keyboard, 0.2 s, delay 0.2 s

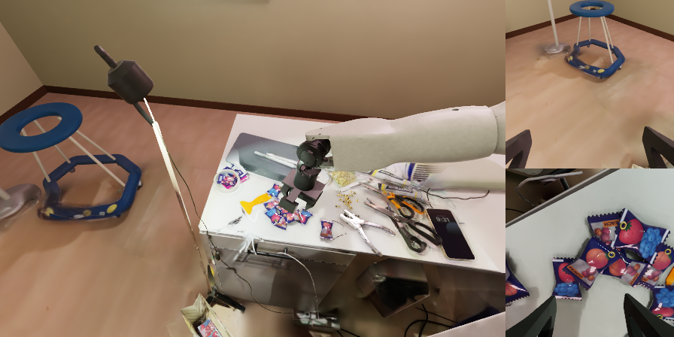R 135 623 419, -6 100 -7, -82 -1 57, 55. L -348 610 40, -60 36 72, 77 2 63, 89. Base. Head -40 48. Camera 697, 0 74 67, 100 0 0

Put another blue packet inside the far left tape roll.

R> d21 r1 s20 i1 q6 l1 B 0 0 0.1
